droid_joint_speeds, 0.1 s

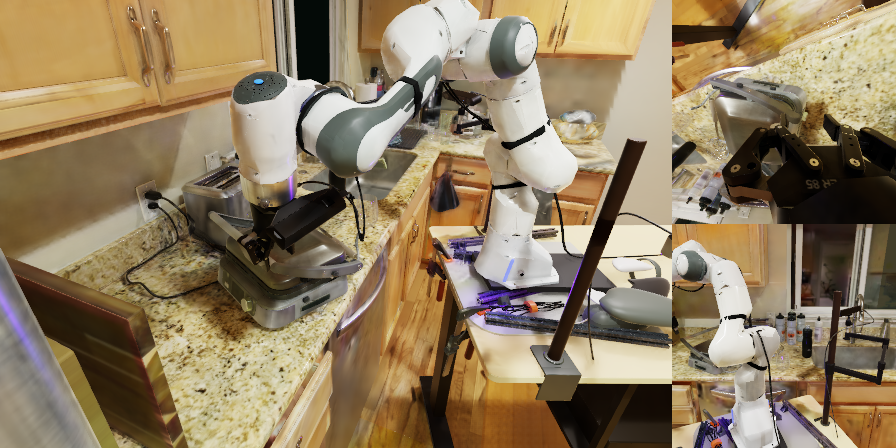R joints 17 26 20 -88 -25 104 87, 580 302 243, 5 -29 -95, 67 72 -18, 53. Camera 455 896 639, 2 -88 -48, -100 -2 0

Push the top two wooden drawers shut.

[0.33, 0.25, 0.02, -0.13, -0.18, -0.01, 0.30, 0.24]
